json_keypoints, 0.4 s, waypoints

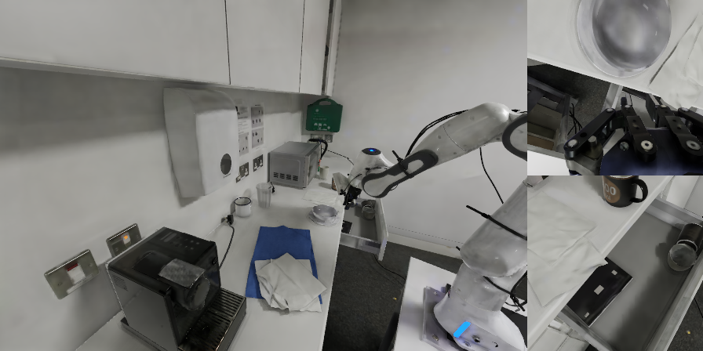R 482 -182 89, 25 -23 -94, 55 -76 33, 26. Camera 228 782 606, 60 -71 -36, -76 -65 0
{"arm": {"points": [451.9, -153.9, 201.9, 469.0, -164.4, 81.4, 494.3, -199.2, 96.7]}}

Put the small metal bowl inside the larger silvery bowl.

{"arm": {"points": [428.8, -324.8, 194.5, 432.8, -322.6, 71.8, 449.7, -370.6, 82.6]}}
